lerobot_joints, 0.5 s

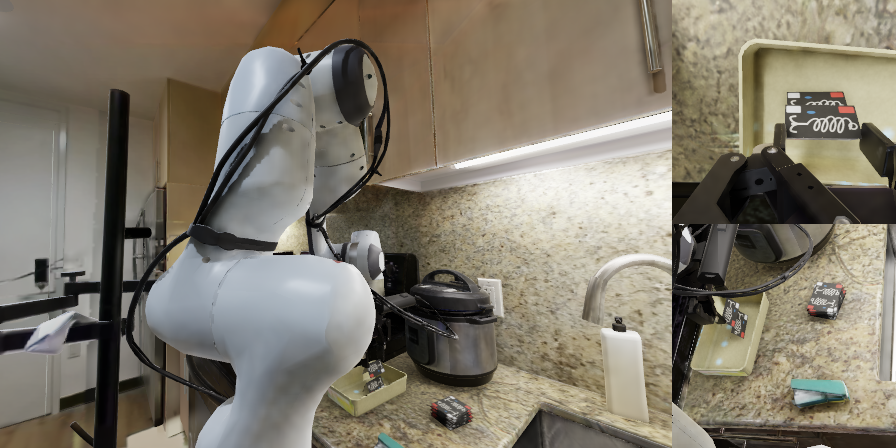R joints 29 9 4 -139 -5 147 -56, 411 261 79, 1 -4 -100, -100 -7 -1, 55. Camera -100 -287 404, 59 80 6, 81 -59 -4
{"j1.pos": 29.1, "j2.pos": 8.8, "j3.pos": 3.6, "j4.pos": -139.1, "j5.pos": -4.8, "j6.pos": 147.3, "j7.pos": -56.5, "grip.pos": 70}

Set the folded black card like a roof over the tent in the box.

{"j1.pos": 28.8, "j2.pos": 12.3, "j3.pos": 3.7, "j4.pos": -140.1, "j5.pos": -5.3, "j6.pos": 153.1, "j7.pos": -57.2, "grip.pos": 58}
